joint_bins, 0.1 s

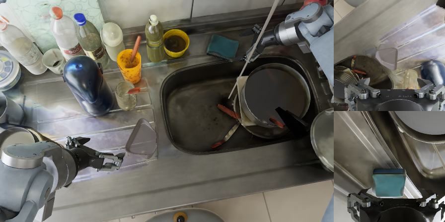R joints -133 -55 65 44 -91 3 61, 699 -277 217, 30 57 -77, -88 47 0, 103. L joints 49 58 -31 -126 42 -41 -17, 369 180 394, 35 -34 -87, 52 84 -12, 103. Camera 195 53 1112, 32 -5 -95, -16 -99 0

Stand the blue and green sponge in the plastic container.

127 127 128 125 128 128 130 255 128 128 128 128 128 128 128 254
